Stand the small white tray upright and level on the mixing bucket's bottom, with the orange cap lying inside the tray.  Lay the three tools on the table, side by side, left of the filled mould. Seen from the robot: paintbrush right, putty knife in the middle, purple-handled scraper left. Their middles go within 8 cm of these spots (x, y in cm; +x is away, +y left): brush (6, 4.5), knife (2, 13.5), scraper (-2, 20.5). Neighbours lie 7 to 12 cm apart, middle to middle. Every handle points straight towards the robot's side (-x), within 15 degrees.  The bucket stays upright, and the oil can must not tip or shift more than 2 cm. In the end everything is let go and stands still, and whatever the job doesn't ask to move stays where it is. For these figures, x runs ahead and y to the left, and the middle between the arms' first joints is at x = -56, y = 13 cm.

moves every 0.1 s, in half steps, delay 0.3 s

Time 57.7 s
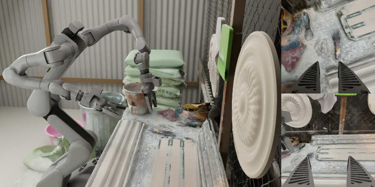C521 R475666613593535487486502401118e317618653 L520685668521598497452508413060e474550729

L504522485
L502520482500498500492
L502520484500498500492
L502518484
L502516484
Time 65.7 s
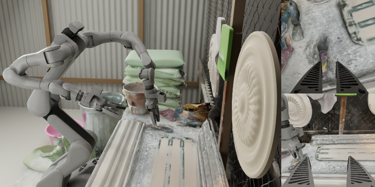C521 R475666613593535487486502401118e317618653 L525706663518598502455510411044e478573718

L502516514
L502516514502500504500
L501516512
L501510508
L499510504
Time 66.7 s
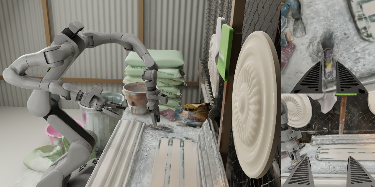C521 R475666613593535487486502401118e317618653 L526711667514599504456510411044e479577718

L502512502
L502510502
L500510502
L500510502
L500510502
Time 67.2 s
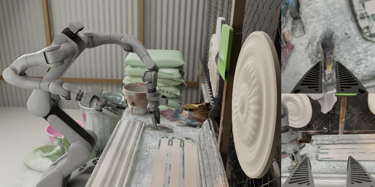C521 R475666613593535487486502401118e317618653 L526714667514599504456510411044e478579717

L500510502
L502512502
L502512502
L500508502
hold
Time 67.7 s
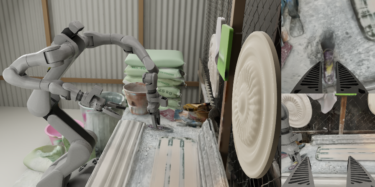C521 R475666613593535487486502401118e317618653 L527716667514599504456510411044e478580717

hold
hold
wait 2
L500500500500500502460
L500500500500500502460
L498500498500498500468
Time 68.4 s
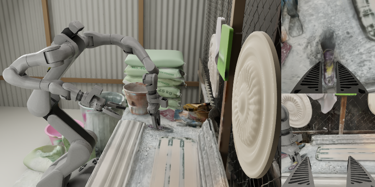C521 R475666613593535487486502401118e317618653 L527717667514599504456510411044e478581716

L498500498500498500468
L498500498500500500468
L498488498
L496476499
L498466498
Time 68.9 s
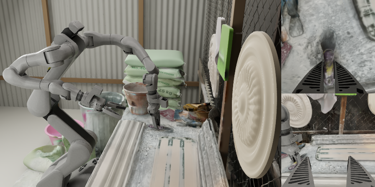C521 R475666613593535487486502401118e317618653 L527717668514599504456510411032e478581716

L501474496
L502474498
L498470498
L500464496
L500464496
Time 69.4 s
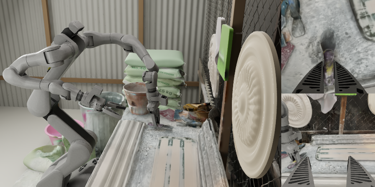C521 R475666613593535487486502401118e317618653 L526712668514599505455510411032e478577717

L500464498e504480516
L502476498
L500478502
L498472500
L498466498
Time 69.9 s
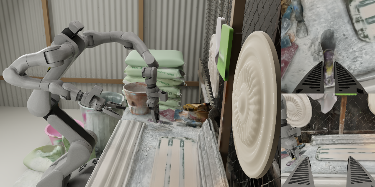C521 R475666613593535487486502401118e317618653 L526705667514599504456510411032e479573720

L498478498
L500490498
L500496498
L500496498
L500496498
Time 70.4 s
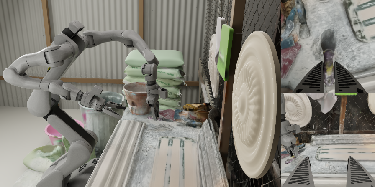C521 R475666613593535487486502401118e317618653 L525701667514599504455510411032e479570721

L500496498
L500496500
hold
hold
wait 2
L497500512500496502505
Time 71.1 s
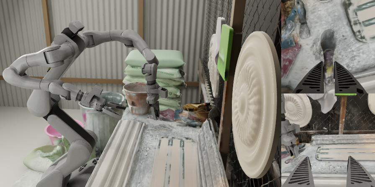C521 R475666613593535487486502401118e317618653 L525700667514599504456510411032e479570722

L499500522500492500500
L502500530500490500500
L500500534500490500500
L503500524500494500500
L501502522500494500500
L499504526500492500500
L500504532500490500500
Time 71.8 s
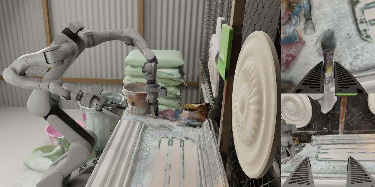C521 R475666613593535487486502401118e317618653 L525700673513599505461510408032e480568727

L502504532500490500500e500486518
L501504528500492500500e499486512
L501502524500492498500
L499504526500490498500
L500508530500490500500
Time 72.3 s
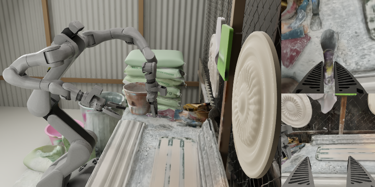C521 R475666613593535487486502401118e317618653 L524701680512599506468510406032e481567731

L500508532500490500500
L499508528500492500500
L499510526500492500500
L501512526500492500500
L499514528500492500500
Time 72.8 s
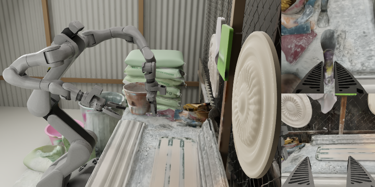C521 R475666613593535487486502401118e317618653 L524703686512599507475510404032e481565736

L499514526500492500500
L499514524500492500500
L500518516
L497522510
L499522506500498500500
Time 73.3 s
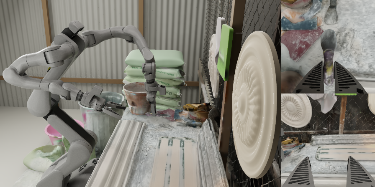C521 R475666613593535487486502401118e317618653 L524705692512599508481510402032e482566740

L501520508
L503520508500498498500
L503518508
L501518506
L500516504500498500500
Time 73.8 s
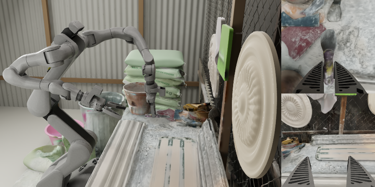C521 R475666613593535487486502401118e317618653 L523709694511599508483510402032e482568741

L503514506
L502510504
L502512504
L502514502
L504516501
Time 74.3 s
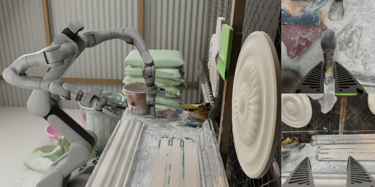C521 R475666613593535487486502401118e317618653 L523712694511599508485509402032e482570741

L504514501
L504514503
L504514503
L504514501
L504514501
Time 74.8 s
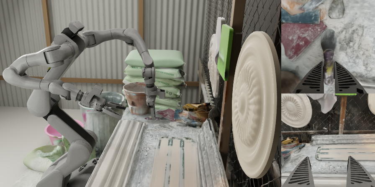C521 R475666613593535487486502401118e317618653 L523714694511599508485509402032e483571740

L504512501502500498520e502514504
L504508503502500498520e503512506
L502506504500500500514
L504504503
L504502503
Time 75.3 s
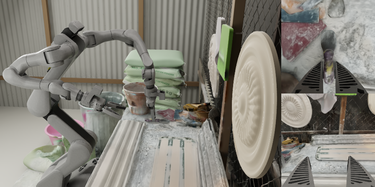C521 R475666613593535487486502401118e317618653 L523716694511599508485510402048e483573740

L504502501
hold
hold
hold
hold
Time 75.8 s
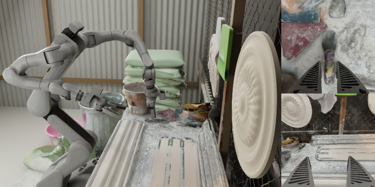C521 R475666613593535487486502401118e317618653 L523716695511599508485510402049e483573741

hold
L498488498
L498476498
L496468497
L494466497
L496466497
L498478498
L503480496500500498500
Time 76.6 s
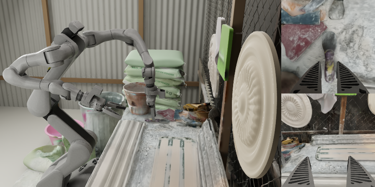C521 R475666613593535487486502401118e317618653 L523712694511599508484510402049e483571742

L509478493498500496500
L517474490497502494500
L521474489497502494500
L521474489497502494500
L525482491497504492500
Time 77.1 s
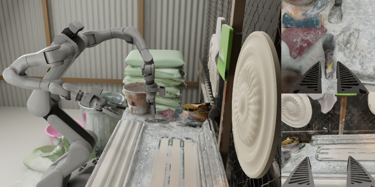C521 R475666613593535487486502401118e317618653 L525707693514599507484509402049e482567743

L529488488497504492500
L529492488495502493500
L531494490495502493500
L527494493497502492500
L529496492497504492500
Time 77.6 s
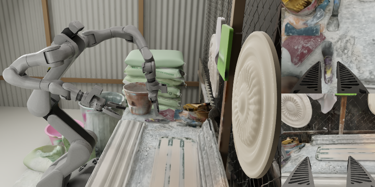C521 R475666613593535487486502401118e317618653 L531703691519598504482508402049e482566743

L531496490497504492500
L531498492497502492500
L527500493497502492500
L525500493497502492500
L525500493497502492500
